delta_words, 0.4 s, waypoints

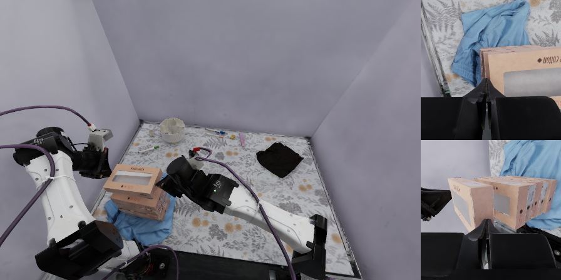R -152 532 269, -63 55 55, 59 80 -13, 0. L -346 541 310, 23 83 51, 96 -13 -24, 0. Camera 805, 2 75 66, 100 -3 0

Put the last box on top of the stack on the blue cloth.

R left 17 down 38 near 6 ccw 1 tipleft 1 L right 10 down 25 near 12 tipnear 2 tipright 5
